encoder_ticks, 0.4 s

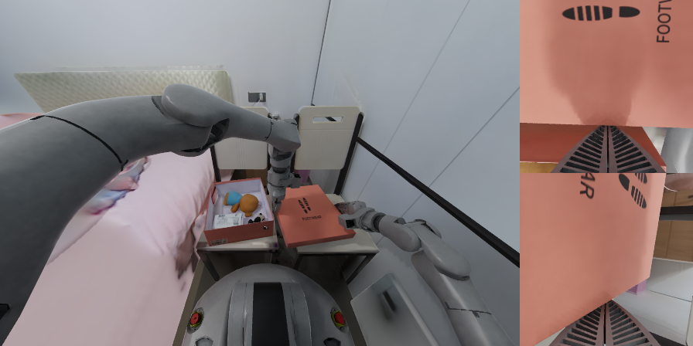R joints -73 -20 22 -118 -66 21 45, 532 -360 86, 81 9 -58, 56 19 81, 0. L joints -49 -6 119 -63 -72 64 -39, 491 -47 99, -3 2 -100, -98 -19 2, 0. Base. Camera 45 24 653, 81 0 -59, 0 -100 0
1216,1825,2300,705,1293,2282,2561,0,1488,1982,3402,1330,1230,2775,1606,0,0,0,2048

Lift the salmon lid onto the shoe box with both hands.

1226,1801,2333,599,1370,2247,2687,0,1392,2017,3385,1263,1215,2804,1558,0,0,0,2048
